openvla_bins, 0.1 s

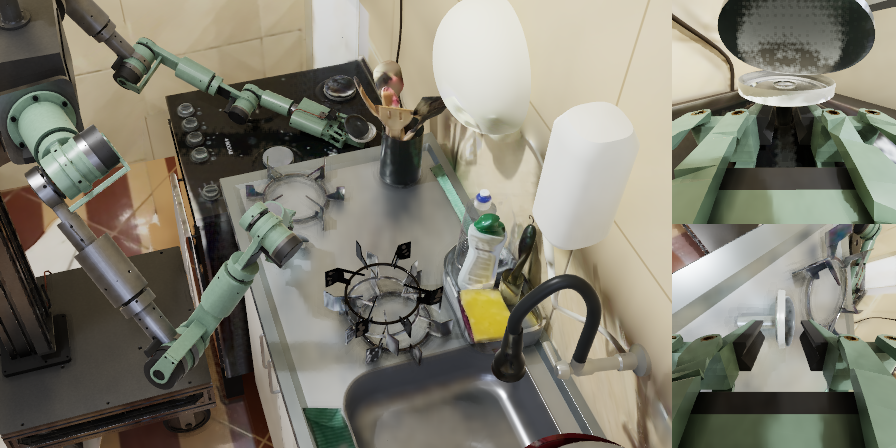R -109 31 1812, 10 13 99, 27 -96 10, 39. L 70 -230 2321, 91 40 -14, -39 69 -61, 19. Camera 1430, 0 -68 -74

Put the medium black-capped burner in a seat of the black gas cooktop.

129 128 129 128 128 128 136 128 129 130 128 127 128 0
